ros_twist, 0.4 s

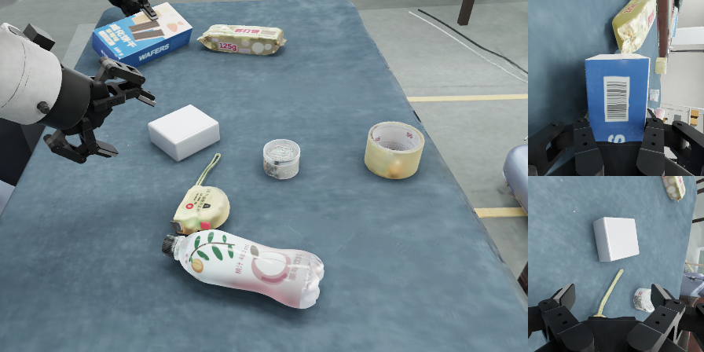R 370 -99 127, 48 52 -71, 66 32 68, 85. L 325 438 57, 60 -68 -42, 29 -31 91, 46. Camera 524 -667 506, 5 76 -65, 100 -7 0

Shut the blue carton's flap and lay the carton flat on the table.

right_twist: {linear: {x: 0.001, y: 0.000, z: 0.000}, angular: {x: 0.00, y: 0.00, z: 0.00}}
right_gripper: {position: 0.085}
left_twist: {linear: {x: -0.002, y: -0.002, z: 0.000}, angular: {x: 0.00, y: 0.02, z: 0.00}}
left_gripper: {position: 0.064}
